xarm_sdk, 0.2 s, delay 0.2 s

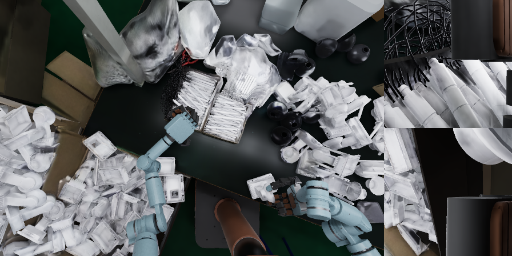R 271 -77 145, -1 97 -23, 77 15 62, 77, tips -71 -62 115, -97 -158 118, -68 -159 116, -14 -81 62, 5 -92 53. L 621 300 121, 52 34 -78, 81 -50 32, 22, tips -73 81 101, -69 108 105, -49 124 107, -12 82 61, 8 92 54. Camera 499 264 1082, 7 0 -100, 1 -100 0
right.set_servo_cartesian([270.9, -77.0, 145.1, 110.1, -48.8, 165.2])
right.set_gripper_position(454)
right.move_thumb(-70.6, -62.0, 115.1)
right.move_index(-97.5, -158.3, 117.7)
right.move_middle(-67.9, -158.8, 115.9)
right.move_ring(-13.9, -81.1, 61.6)
right.move_little(5.5, -91.9, 52.9)
left.set_servo_cartesian([621.0, 300.1, 120.5, 158.0, -32.3, 70.4])
left.set_gripper_position(125)
left.move_thumb(-72.6, 81.4, 101.4)
left.move_index(-69.3, 108.2, 104.6)
left.move_middle(-48.5, 123.5, 106.7)
left.move_ring(-12.0, 82.0, 60.7)
left.move_little(8.3, 91.9, 53.5)

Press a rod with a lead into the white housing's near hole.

right.set_servo_cartesian([270.9, -78.1, 142.9, 110.4, -48.8, 165.3])
right.set_gripper_position(442)
right.move_thumb(-71.0, -62.4, 115.0)
right.move_middle(-68.3, -159.6, 115.9)
right.move_little(5.5, -91.9, 52.7)
left.set_servo_cartesian([619.9, 301.5, 125.4, 158.4, -32.3, 70.3])
left.set_gripper_position(172)
left.move_thumb(-72.5, 81.5, 101.3)
left.move_index(-70.1, 110.2, 105.8)
left.move_middle(-49.1, 125.0, 107.3)
left.move_ring(-12.0, 82.2, 61.0)
left.move_little(8.3, 92.0, 53.8)
